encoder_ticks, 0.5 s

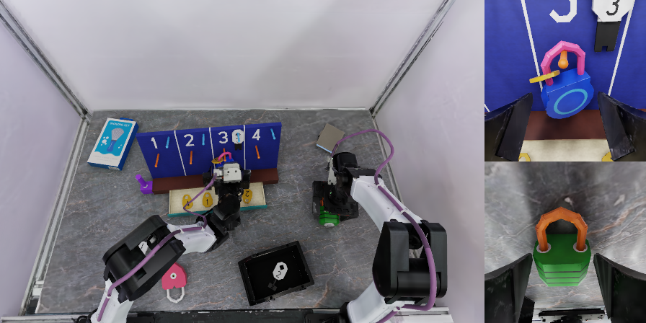R joints -2 106 68 -46 2 4, 311 -314 22, 9 -1 -100, -10 -99 0, 80. L joints -48 127 62 63 -52 1, 444 15 97, 100 9 -2, 9 -100 -3, 83. Camera 56 -23 877, 47 -2 -88, -2 -100 1
2020,3257,2819,1520,2066,2088,80,1506,3492,2758,2765,1454,2060,83

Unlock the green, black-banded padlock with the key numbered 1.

2020,3257,2820,1520,2066,2089,16,1443,3426,2674,2763,1395,2049,80
